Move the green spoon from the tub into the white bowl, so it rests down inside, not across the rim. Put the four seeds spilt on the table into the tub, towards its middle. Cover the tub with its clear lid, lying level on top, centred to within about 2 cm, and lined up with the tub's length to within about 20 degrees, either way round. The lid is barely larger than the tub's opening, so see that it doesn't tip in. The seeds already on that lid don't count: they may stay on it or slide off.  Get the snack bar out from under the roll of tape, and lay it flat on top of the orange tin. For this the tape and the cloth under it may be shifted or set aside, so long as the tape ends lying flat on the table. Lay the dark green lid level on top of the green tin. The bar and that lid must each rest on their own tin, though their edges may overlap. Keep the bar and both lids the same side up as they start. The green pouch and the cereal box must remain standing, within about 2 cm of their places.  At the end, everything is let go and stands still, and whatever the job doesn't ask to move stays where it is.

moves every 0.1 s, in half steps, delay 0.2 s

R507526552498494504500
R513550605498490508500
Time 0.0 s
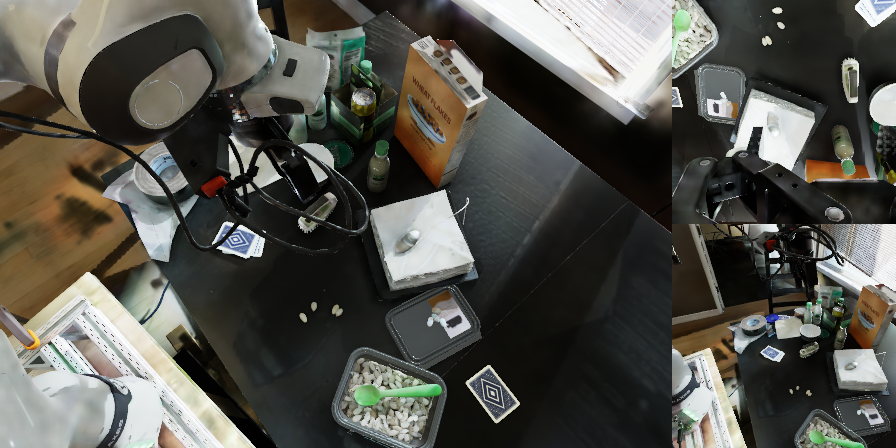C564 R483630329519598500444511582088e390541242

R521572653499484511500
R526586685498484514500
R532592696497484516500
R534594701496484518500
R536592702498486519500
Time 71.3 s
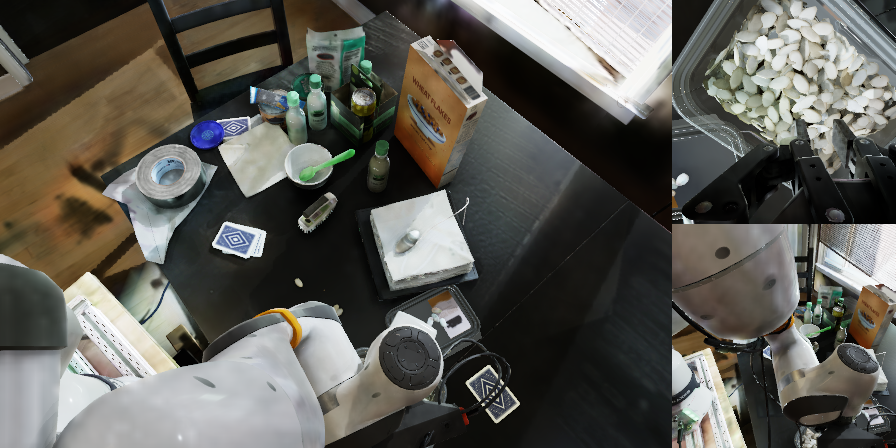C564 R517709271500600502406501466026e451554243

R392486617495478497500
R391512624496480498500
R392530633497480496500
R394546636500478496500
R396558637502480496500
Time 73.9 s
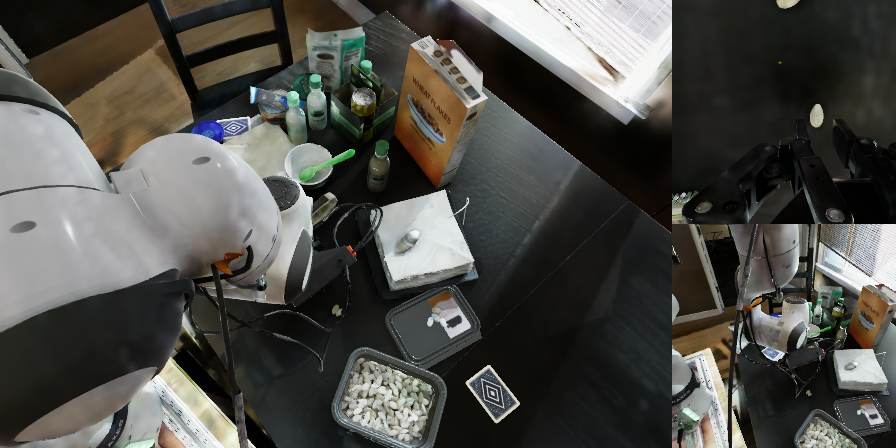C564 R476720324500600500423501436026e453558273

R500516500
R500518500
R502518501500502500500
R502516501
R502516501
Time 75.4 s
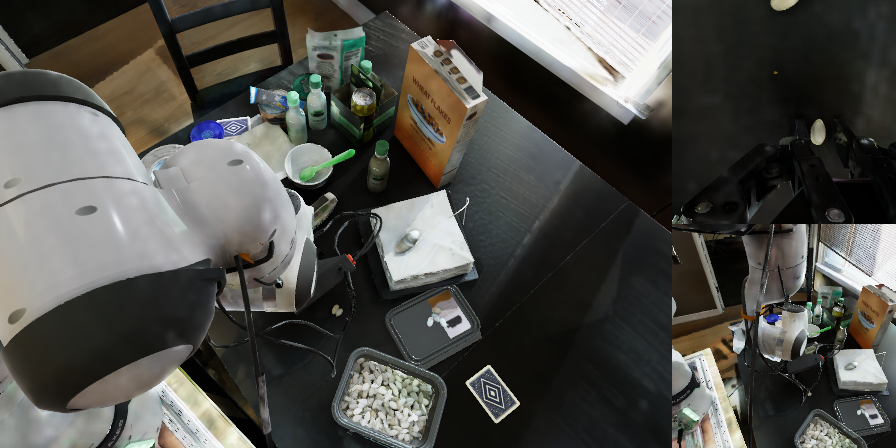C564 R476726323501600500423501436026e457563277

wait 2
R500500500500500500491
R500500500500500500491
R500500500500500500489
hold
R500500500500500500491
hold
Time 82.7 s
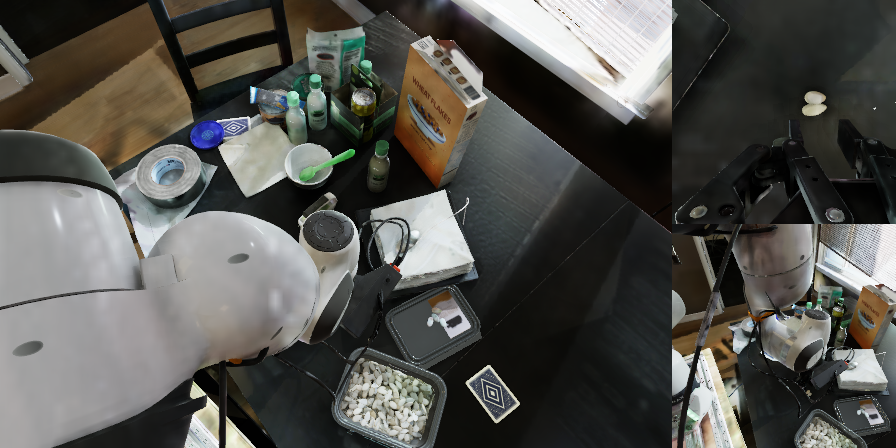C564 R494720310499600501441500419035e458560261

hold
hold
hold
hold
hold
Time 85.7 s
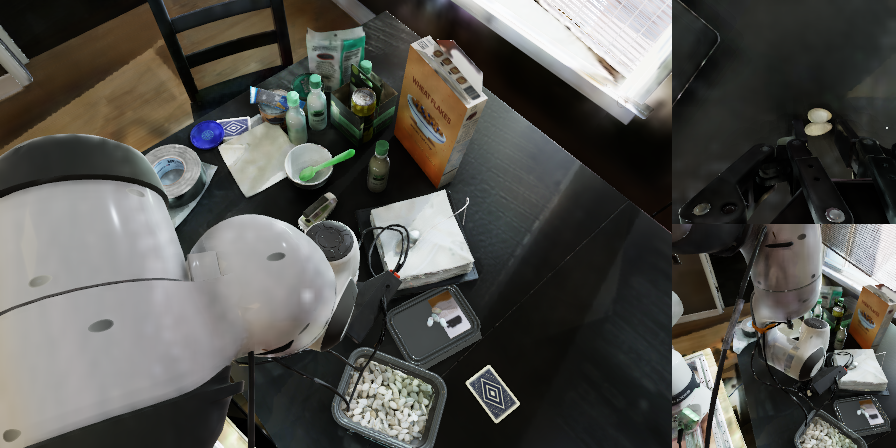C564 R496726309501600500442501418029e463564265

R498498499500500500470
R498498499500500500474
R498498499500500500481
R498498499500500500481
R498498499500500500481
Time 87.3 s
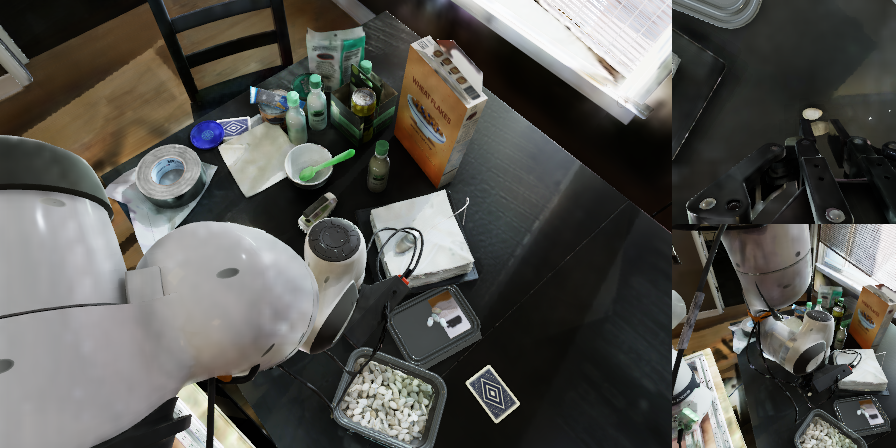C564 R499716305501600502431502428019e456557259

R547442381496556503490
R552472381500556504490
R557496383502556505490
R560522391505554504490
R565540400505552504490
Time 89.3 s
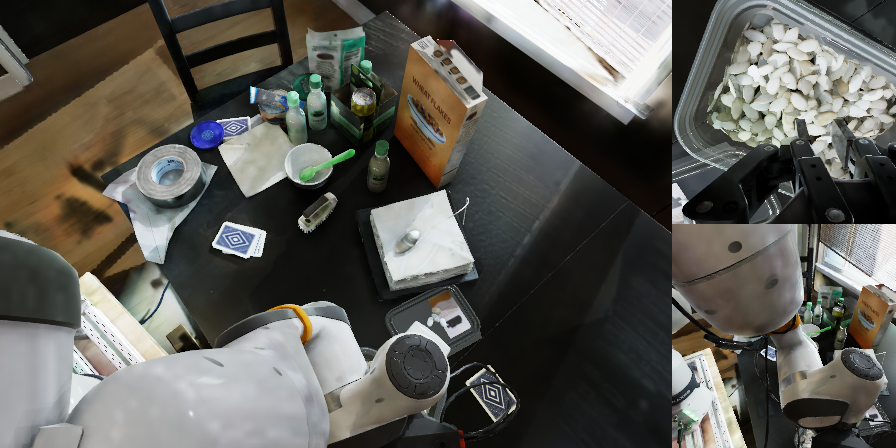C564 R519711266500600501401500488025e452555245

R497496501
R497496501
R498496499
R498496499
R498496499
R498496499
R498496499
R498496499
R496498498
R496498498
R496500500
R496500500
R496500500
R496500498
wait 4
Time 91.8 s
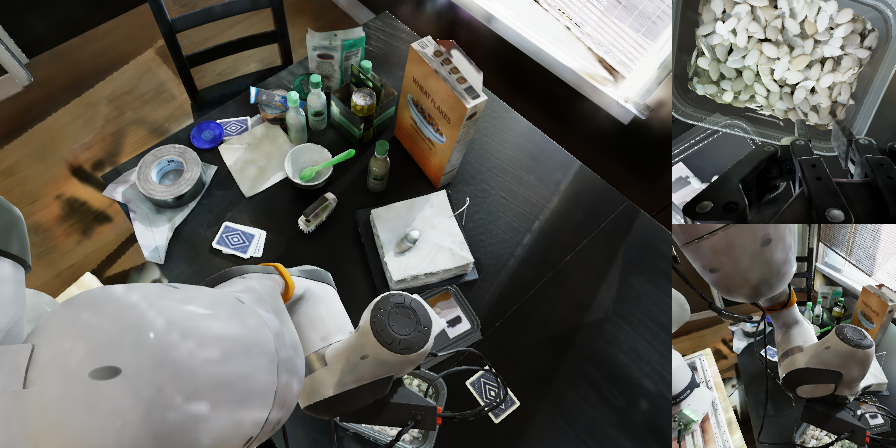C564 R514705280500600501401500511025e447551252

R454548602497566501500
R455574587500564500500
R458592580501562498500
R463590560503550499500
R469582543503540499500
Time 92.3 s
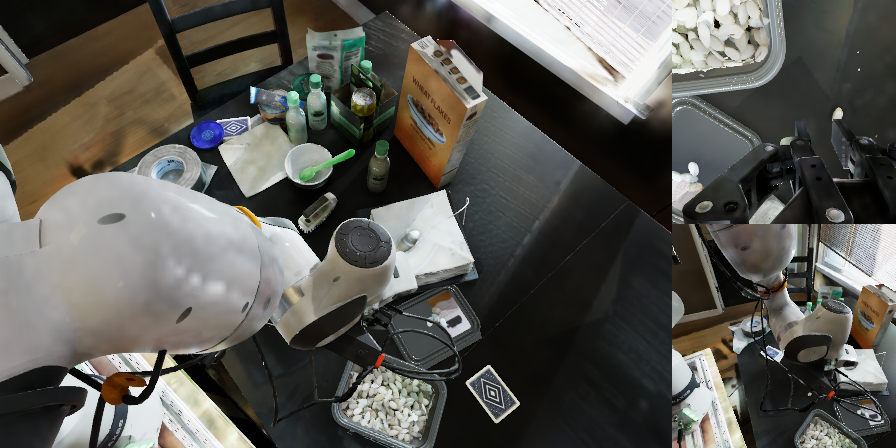C564 R504708301500600499412500548025e446551263

R486558525501526498500
R501538512501514498500
R509522504501508498500
R514514504
R514514504
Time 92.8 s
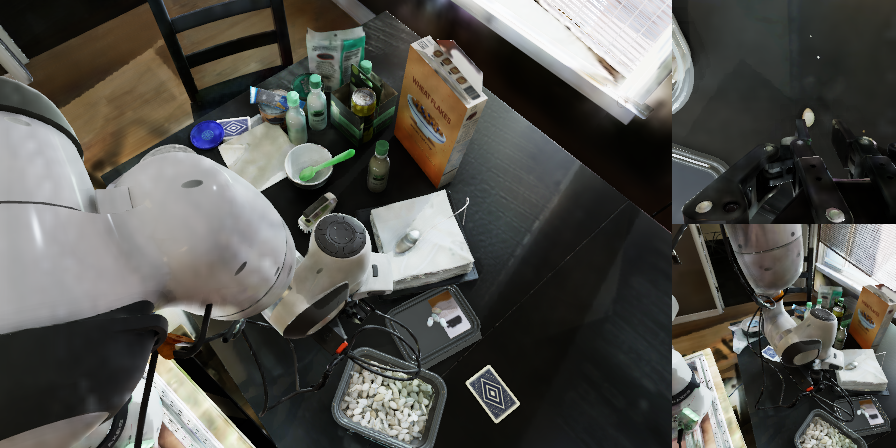C564 R497717307499600500423500564025e452556270

R514514504
R511514505
R507512503
R504510502
R502504501
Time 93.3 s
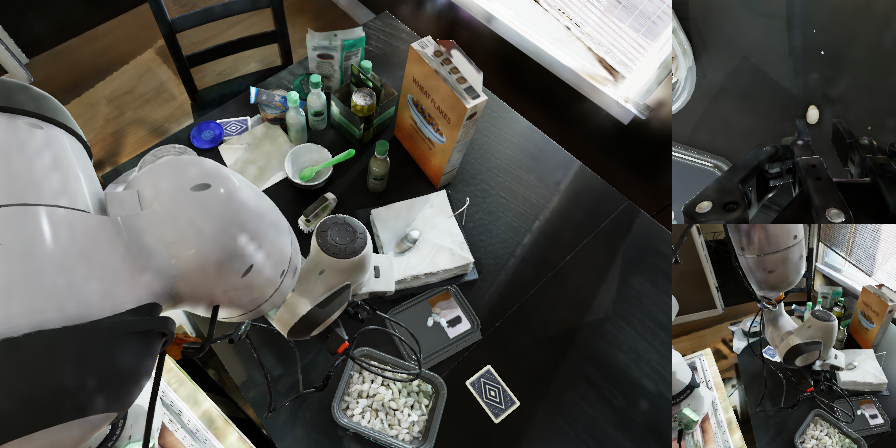C564 R499718307500600500425500566025e453557270

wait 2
R500496500
R498496499
R498496499
R498496499
R498496499
R498496499
R498496499
R498496499
R498496499
R498496499
R498496499
R496498498
R496498498
R495500497
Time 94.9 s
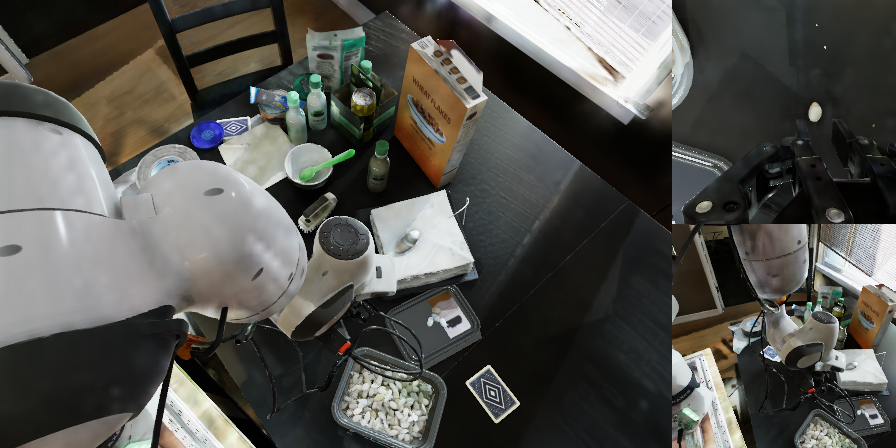C564 R500719308501600501425500566025e454558270

R496500498
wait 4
R498506499
R499512497498498499500
R499514497
R499520497
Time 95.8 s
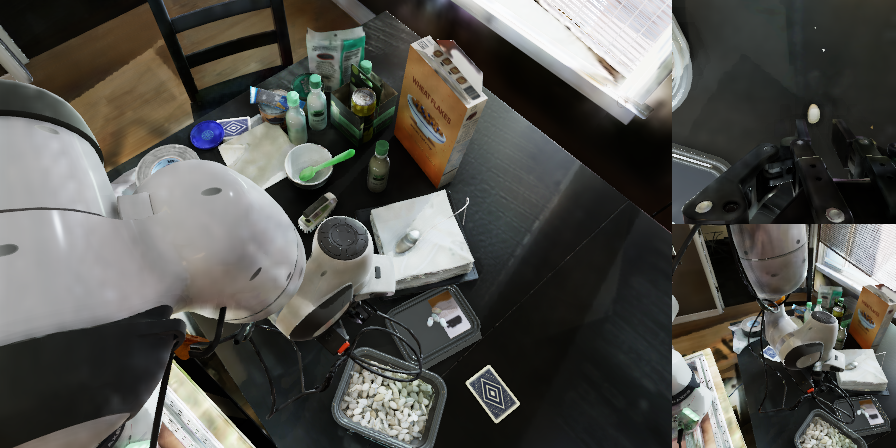C564 R499719308500600501425500566025e454558270

R500524500500498500500
R500526504
R502530505
R502534505
R504532506
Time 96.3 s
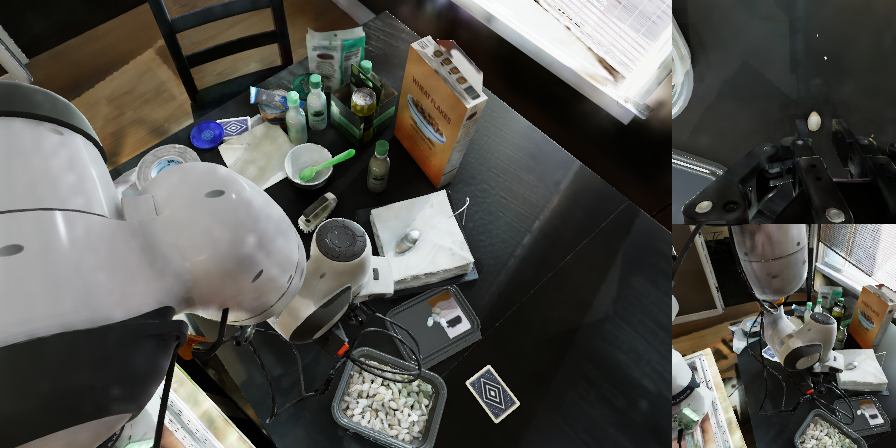C564 R498720306500600500423500564025e454558270

R504532506501498498500
R506532507
R507532508
R509532509
R509530509
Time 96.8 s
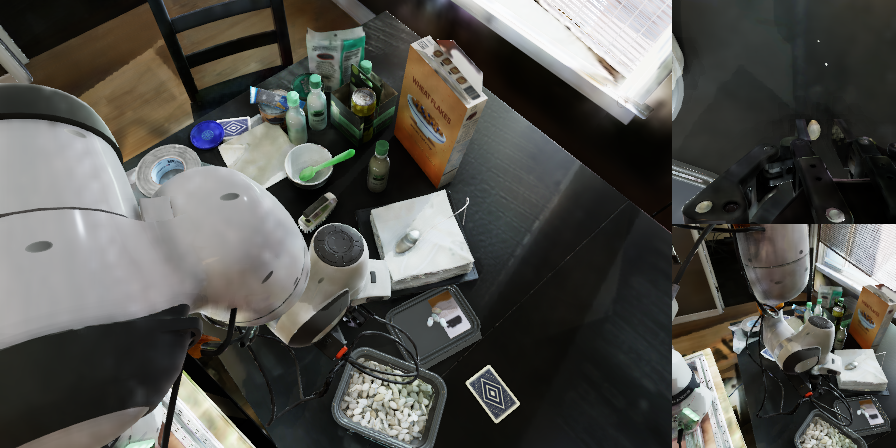C564 R497723306500600500422500563025e456560271

R512530508
R512530508
R514530509
R513530510
R513530510
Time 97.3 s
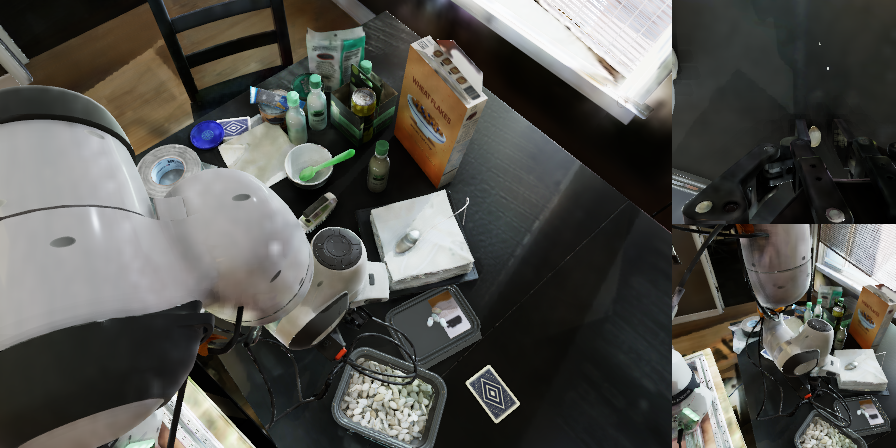C564 R497725306500600500422500563025e457561272

R511528510
R512524508
R512522508501502498491
R500500500500500500491
R500500500500500500494
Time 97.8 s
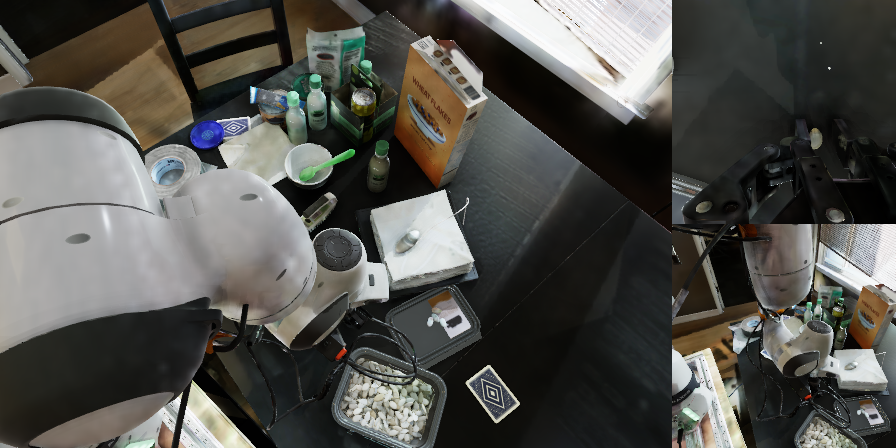C564 R497726306500600500422500563024e458562273

hold
hold
R500500500500500500483
R500500500500500500483
R500500500500500500486
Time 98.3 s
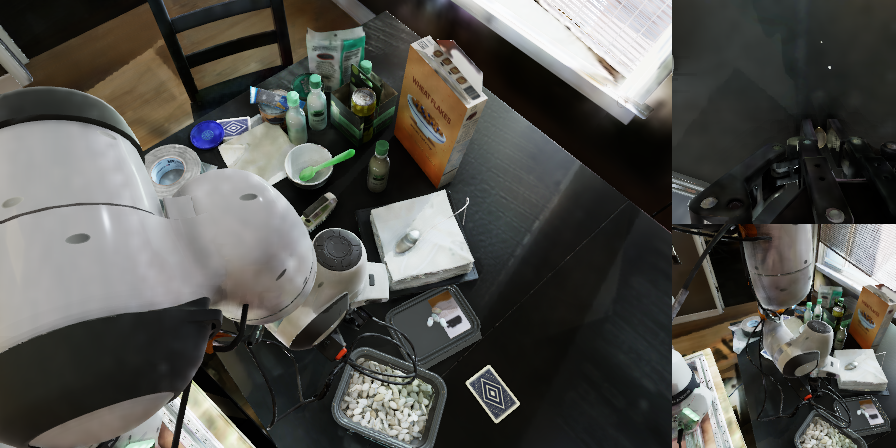C564 R497726306500600500422500563015e458562273

R500500500500500500490
R500500500500500500490
R500500500500500500490
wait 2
R501472494
R501444489500502500490
R511404459497508501490
R521374428495512502490
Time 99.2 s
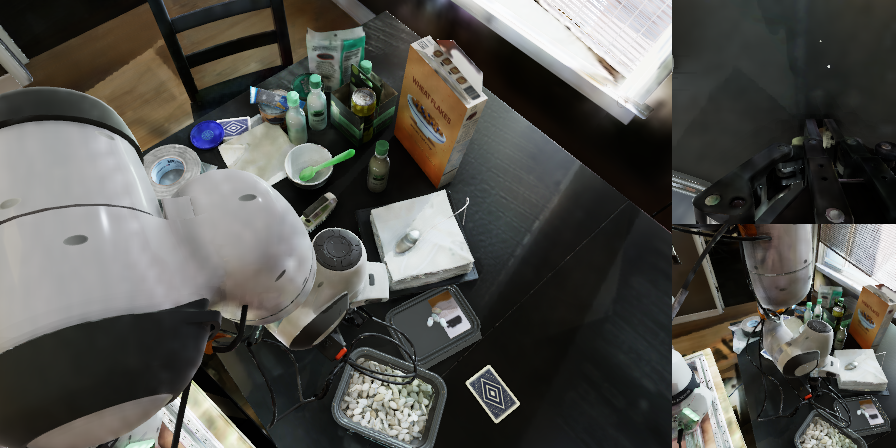C564 R497725306500600501422500563010e457561272

R537376402495514502490
R547388390496514503490
R557426383499514502490
R564462382502514501490
R571498385504514502490
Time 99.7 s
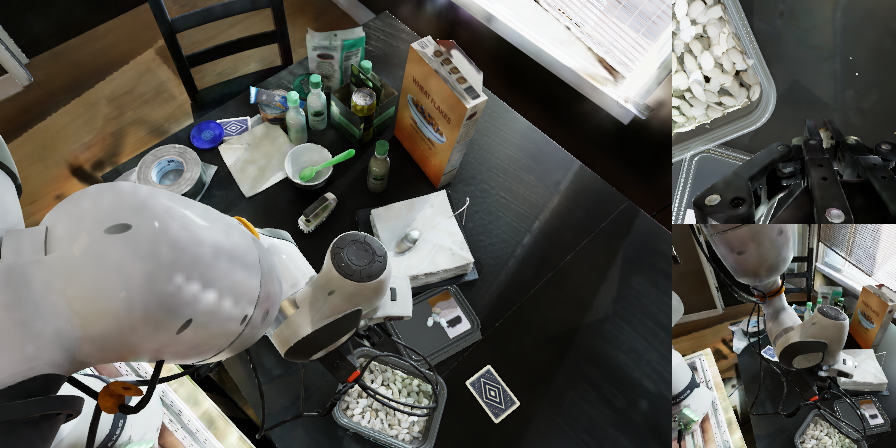C564 R503708295500600498427501568010e446551262

R576524390504514502490
R578540404505512503490
R578552417505512503490
R567552441505508503490
R557550458506506501490
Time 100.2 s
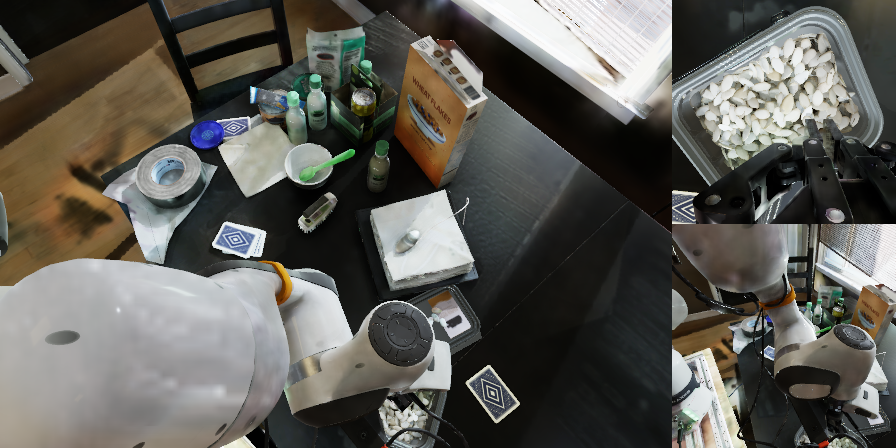C564 R515703270501600497433503575010e444549254

R542538482504504500490
R530528497
R523520507504500500516
R520516509504500500516
R518514508503500499516
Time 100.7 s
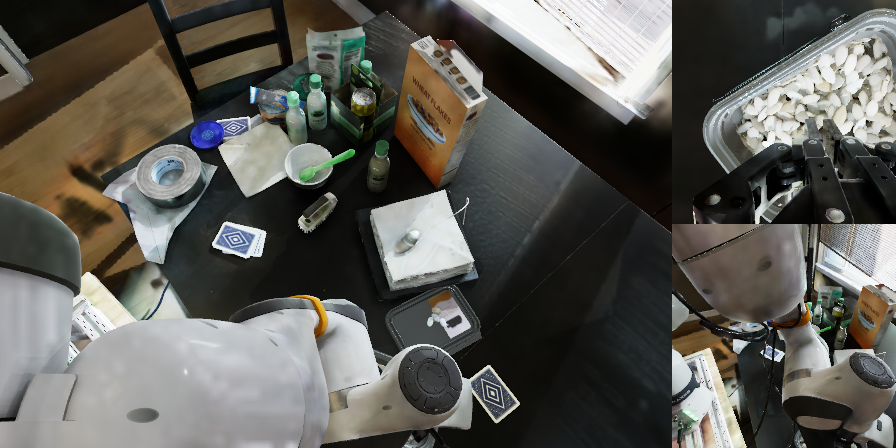C564 R522709260500600498437501578010e451554250

R514514509503500499507
R510512507
R505508504
hold
hold
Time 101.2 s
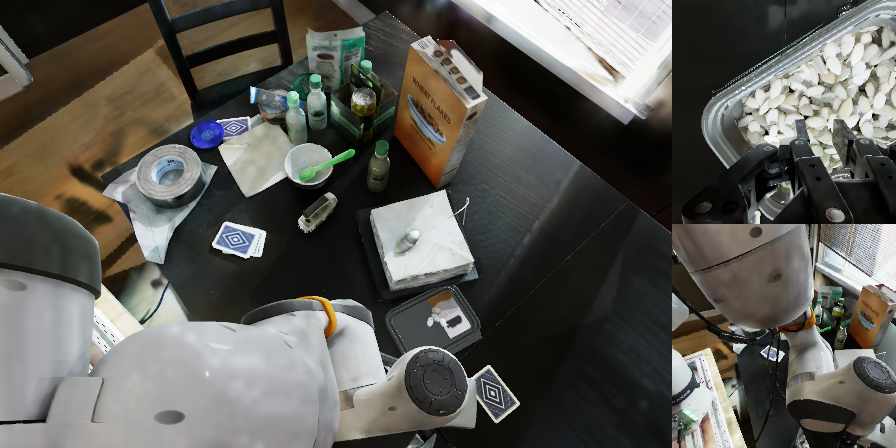C564 R524711261500600500437500577026e453555249

R498496499
R498496499
R498496499
R498496499
R498496499
R498496499
R498496499
R498496499
R498496499
R498496499
R498496499
R496498500
R496498500
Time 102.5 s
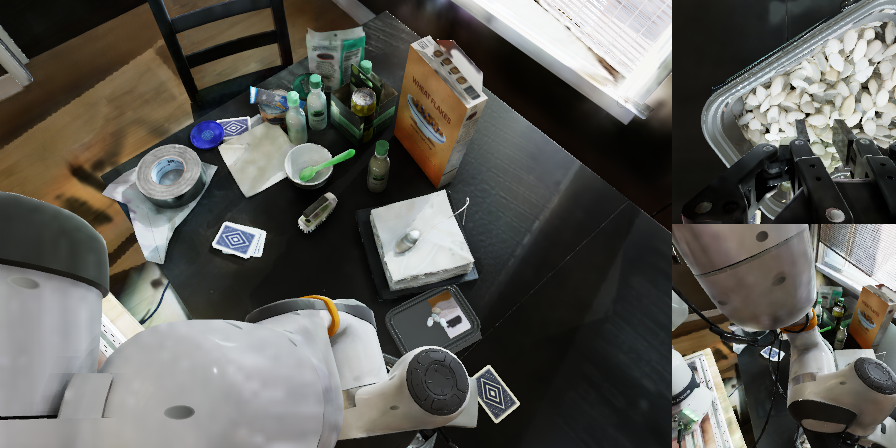C564 R525711262500600500437501577026e454556250

R494500499
R496500500
R496500500
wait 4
R527476528500506500500
R554452559500512500500
R586448591500518500500
R608456614499520502500
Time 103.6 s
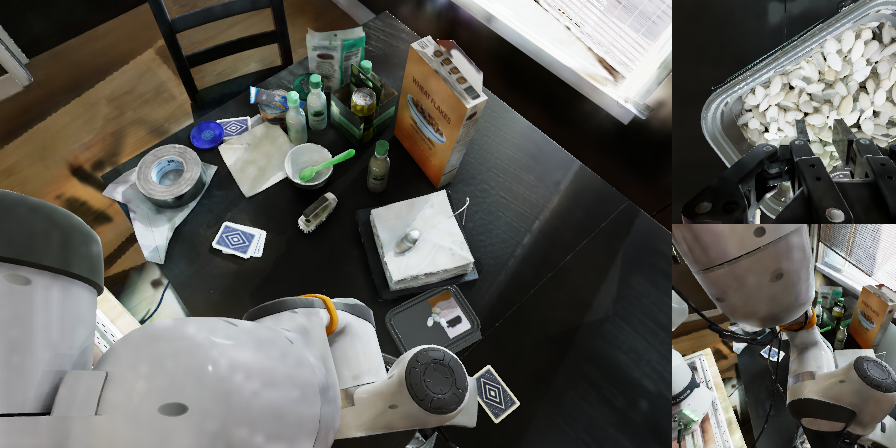C564 R525710263501600500437501578026e454556251

R614492615498522504500
R616530610500522504500
R610574587502522505500
R605604564502520505500
R582608541500518504500
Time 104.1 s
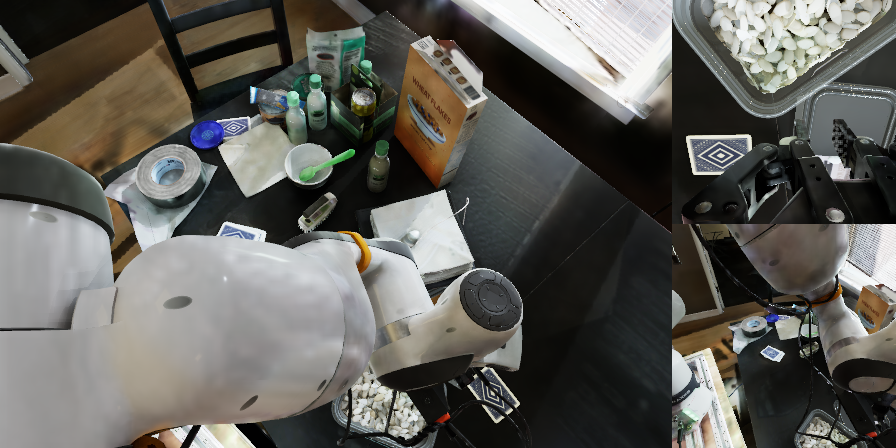C564 R541701282502600499446502584026e456558258

R565600526501516503500
R546570515499512502500
R534544507500508500500
R525526503
R520516500
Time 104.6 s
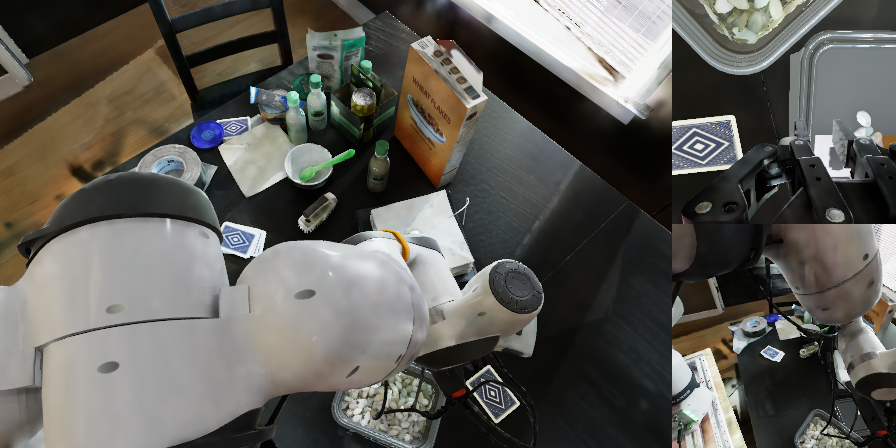C564 R551714290500600500452500588026e468570262

R515516501
R513518500
R511518501
R507516499
R504510500
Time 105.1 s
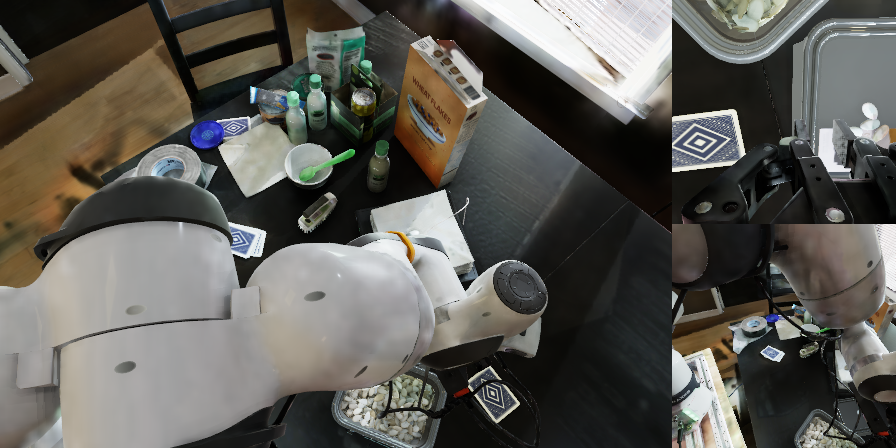C564 R553715290501600500454500589026e470572262

R503502499
R502498501
R500496500
R498496499
R496496498
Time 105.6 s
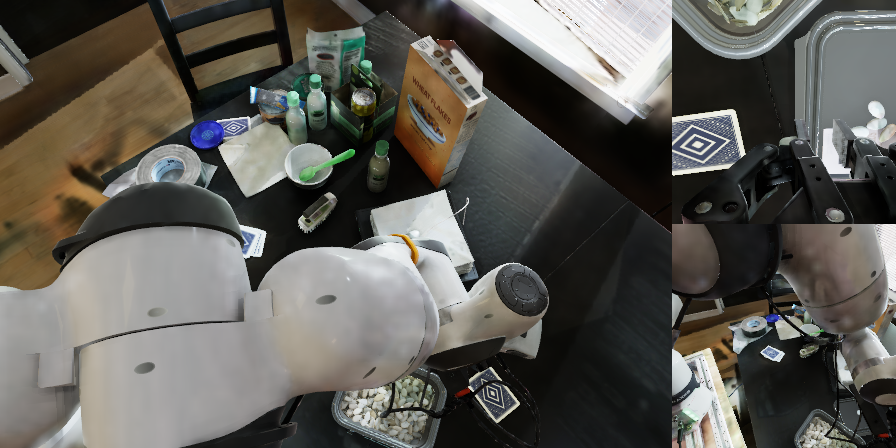C564 R554717290500600500455500589026e471574262

R497496496
R497496496
R497496496
R496496498
R496496498
R496496498
R496496498
R496496498
R496498498
R496498498
R495500497
R496500498
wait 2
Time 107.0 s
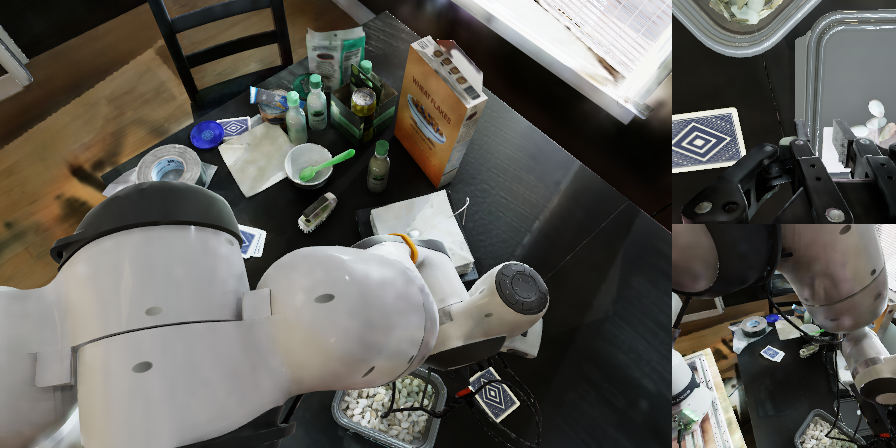C564 R554717290501600500454501589026e471574262

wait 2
R500506500
R500512500
R500516500
R502520501
R504524502
R505526503
R507530503501498498500
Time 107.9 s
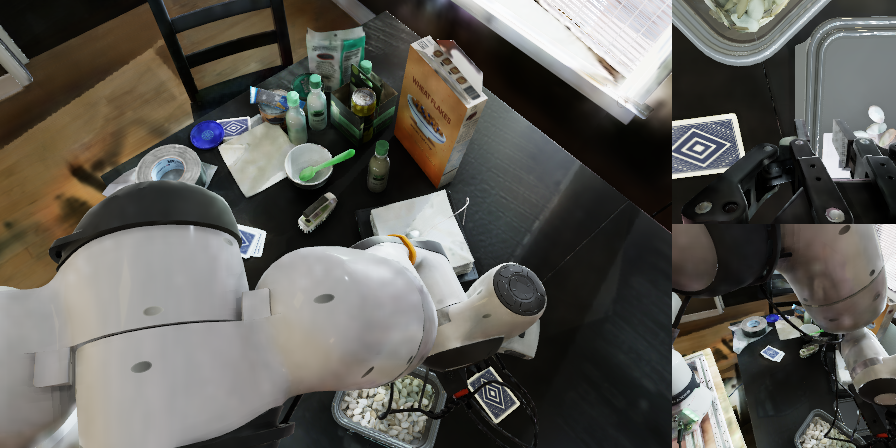C564 R553718289500600499454501589026e471574262

R509534504
R513534506
R514534507
R516534508
R519532507
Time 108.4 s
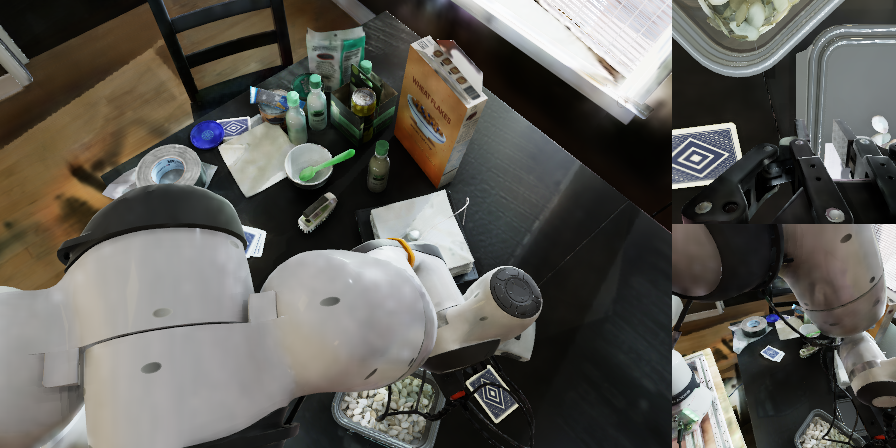C564 R552720289499600499454501589026e472575262

R519530507
R521530508
R520530509
R522530510
R522530510
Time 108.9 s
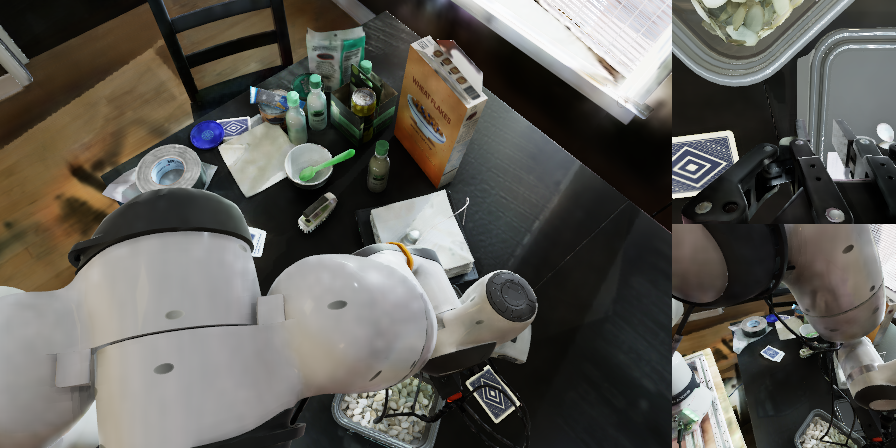C564 R551723288499600499454500589026e472576262

R522530510
R523530508
R521530508
R521528508
R522524510
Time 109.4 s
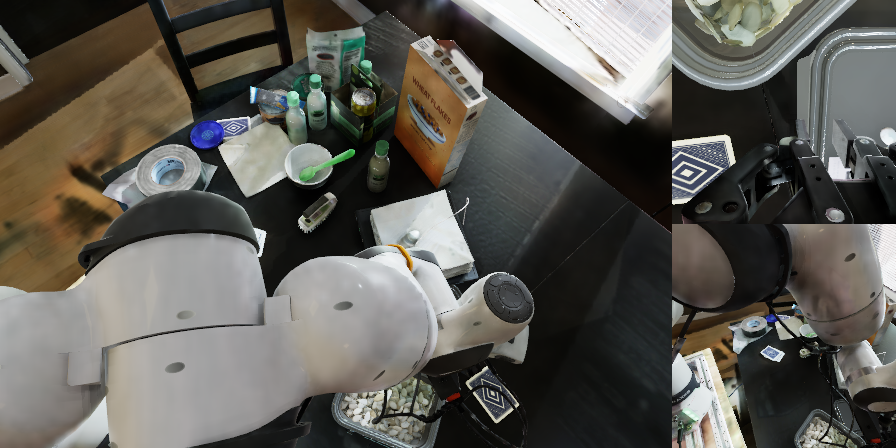C564 R551725288499600499454500589026e473578263

R522522510502498496492
R522522510502498496492
R520524509502498496489
R519524507502500496495
R517524506501500498491
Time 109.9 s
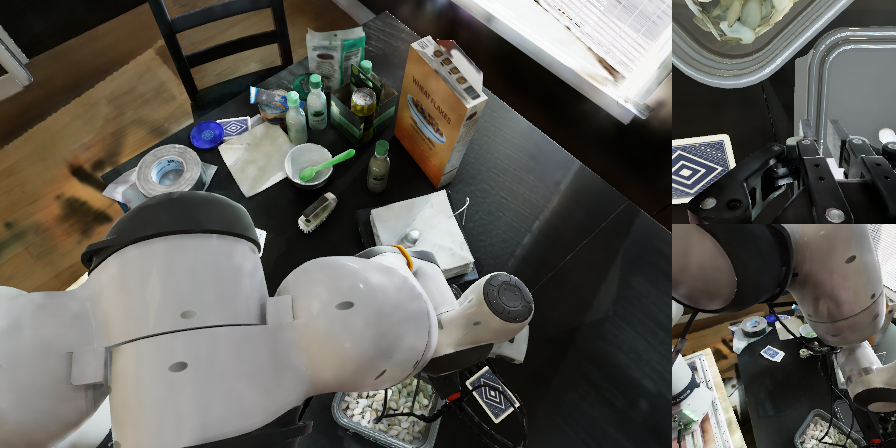C564 R552725289499600499453501589017e474578263

R511522505501500498495
R505522504502500501488
R501524503502500501489
R501524503502500501490
R500500500500500500490
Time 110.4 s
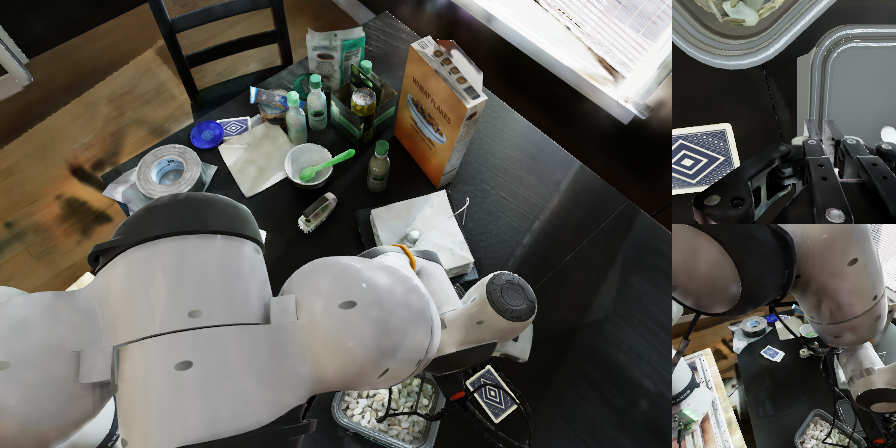C564 R554725289501600499453501588011e474579263

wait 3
R514496498
R527494495
R549492490
R565490488
R561478487499504506490
R551468486498508510490
R517436488496522518490
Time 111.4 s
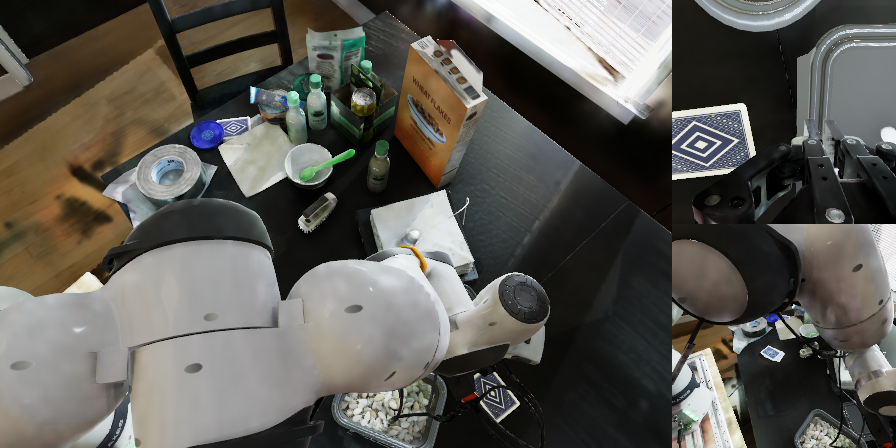C564 R560725288502600498454502589011e475581263

R485408491494536526490
R451392482497548525490
R429380471499554522490
R399394446503556508490
R372412425505558498490
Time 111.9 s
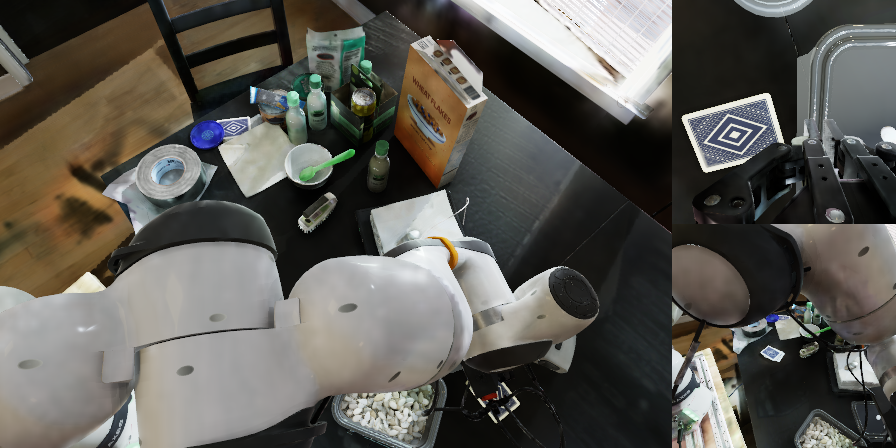C564 R563716284492599495470503595011e475581263

R348436409507556490490
R336452403507552486490
R327460403506552483490
R326464405506550483490
R331468412504548486490
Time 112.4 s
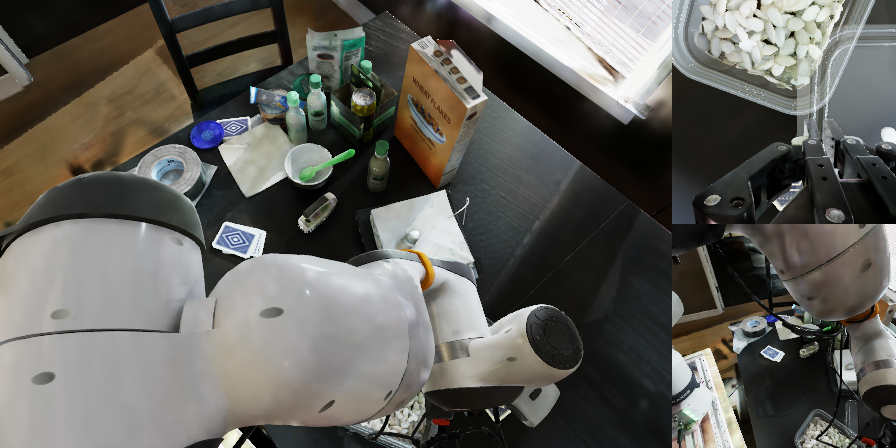C564 R548707269494600498502502600011e463565259

R340474416504546491490
R369480436504538495490
R395486455505530498490
R431486477504518500490
R457484493504512500490
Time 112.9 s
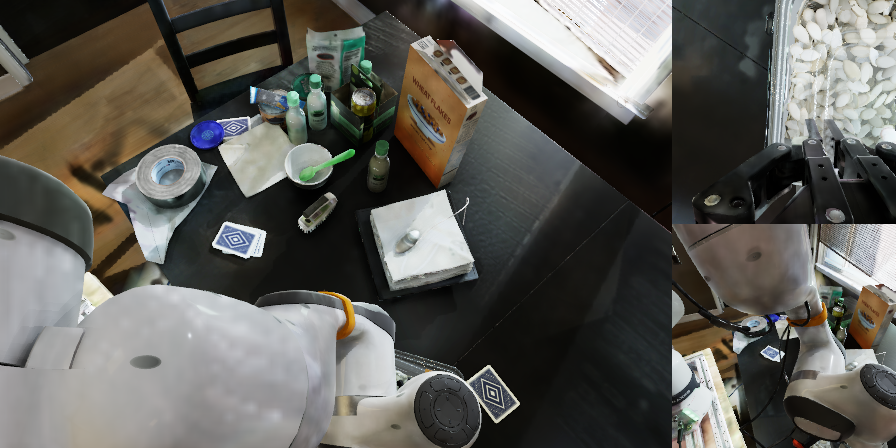C564 R524707253500600498528501596011e451553254

R473482501504508500490
R481480502505506498490
R483480503505504498490
R483480503504504500490
R483482503
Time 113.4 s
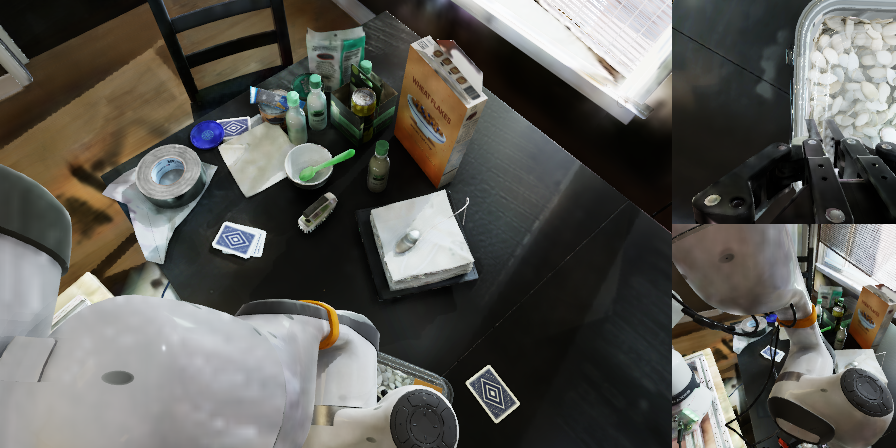C564 R519707251500600499533501594011e448552253

R488486503
R490492502
R495498502
hold
hold
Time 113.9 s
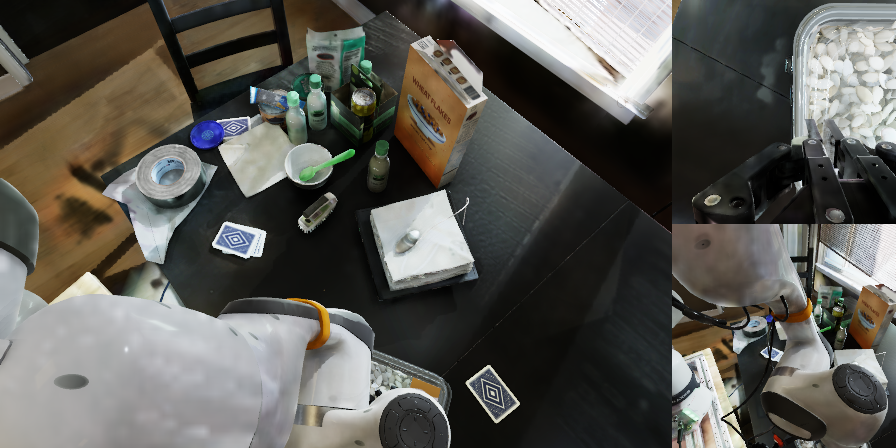C564 R517705251501600501535499594011e445550253

R502504501
R503504499
R504502500
R505502498
R507502499
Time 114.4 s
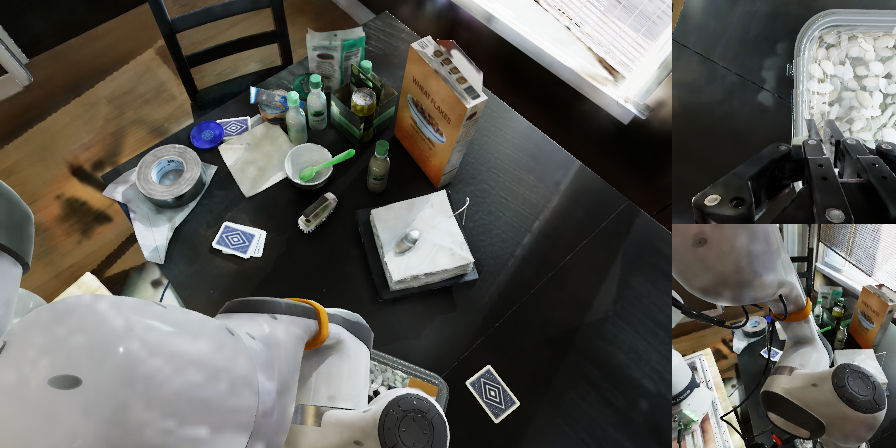C564 R517705251500600501534499594011e445550253

R507502499
R505504498
R503504499
R501506498
R501504498
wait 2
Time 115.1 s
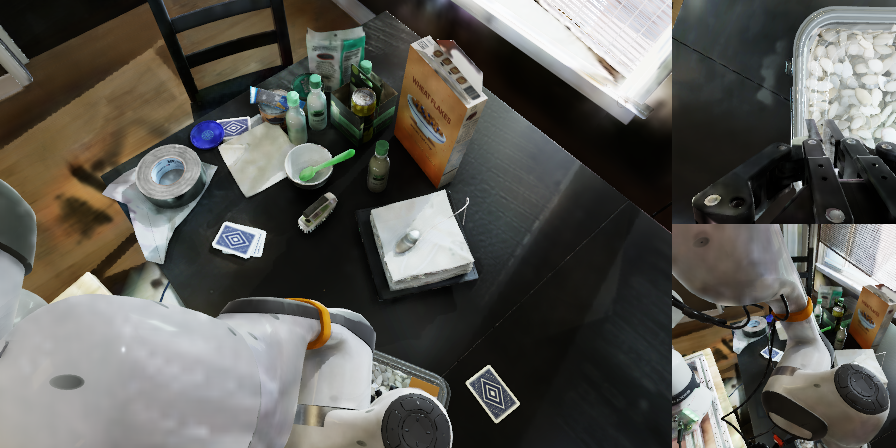C564 R517704251500600501534499594011e445550253

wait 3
R501506498
R501514498
R501518498
R501520498
R503514499
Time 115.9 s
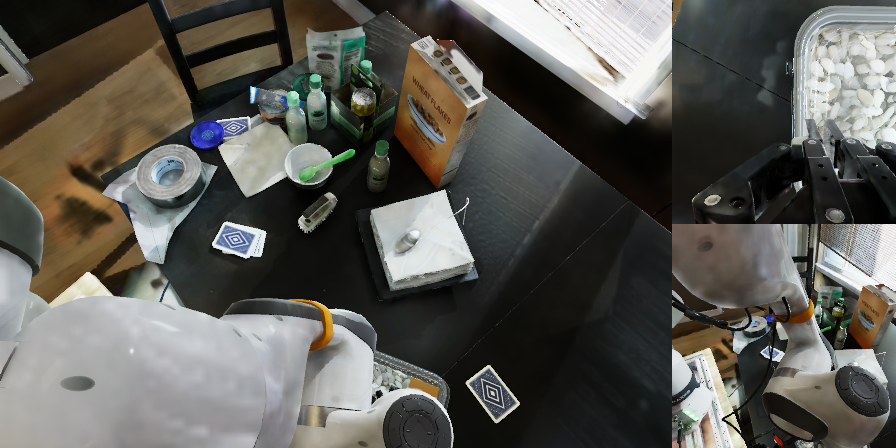C564 R517706251499600501535500594011e446550253

R505508498
R507504499
R507502499
R504502500
hold
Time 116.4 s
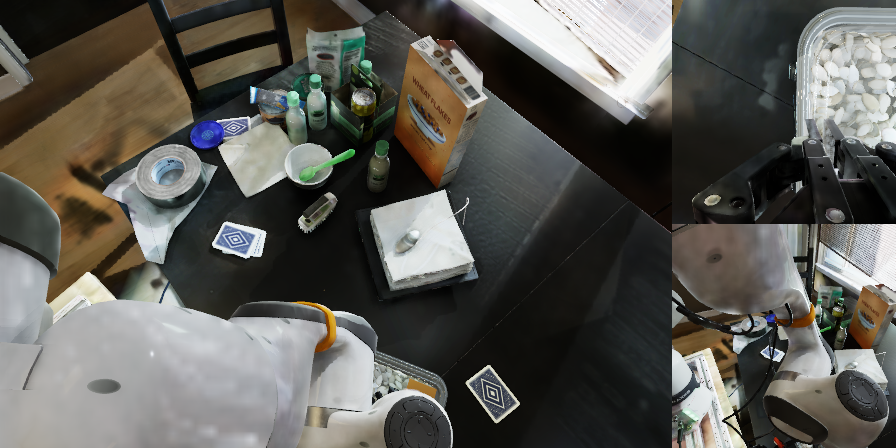C564 R517707251498600501535500594011e447551253

hold
hold
hold
hold
R497500501
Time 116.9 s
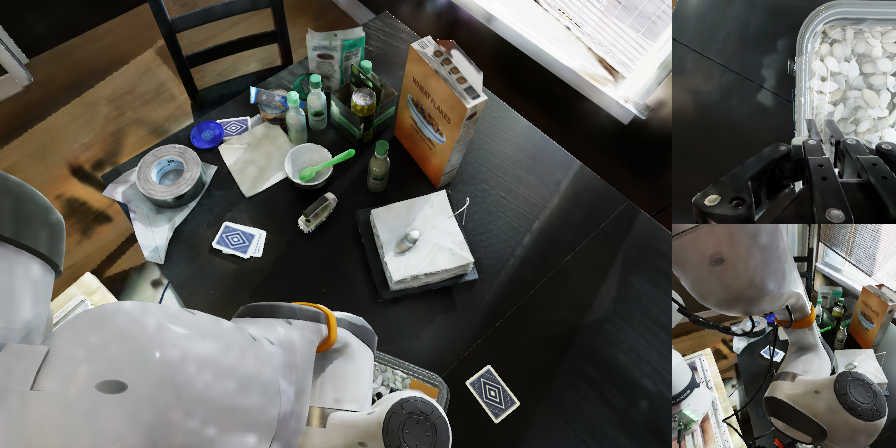C564 R517708251500600501535499594011e448551253

R497502501
R496504503
R496506503
R497504501
R499504502
R499502502500502500514
R499500502500502500508
R499500502500502500516
